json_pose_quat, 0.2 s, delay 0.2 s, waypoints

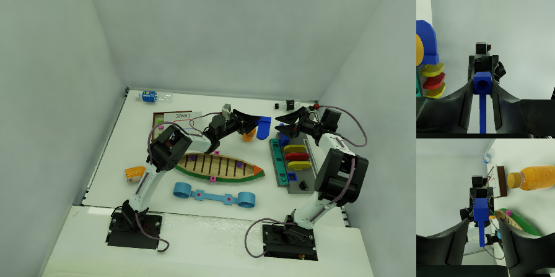R 411 -255 216, 57 79 -22, -10 -20 -97, 51. L 426 -163 203, 55 -83 10, 9 17 98, 28. Camera -195 21 944, 56 2 -83, 7 -100 2
{"right": {"position": [0.411, -0.255, 0.216], "rotation": [0.590, -0.748, 0.228, -0.201], "gripper": 0.051}, "left": {"position": [0.426, -0.163, 0.203], "rotation": [0.725, 0.624, 0.249, 0.153], "gripper": 0.028}}

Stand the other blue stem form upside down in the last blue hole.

{"right": {"position": [0.406, -0.254, 0.220], "rotation": [0.603, -0.742, 0.218, -0.193], "gripper": 0.052}, "left": {"position": [0.425, -0.163, 0.201], "rotation": [0.723, 0.628, 0.247, 0.150], "gripper": 0.000}}
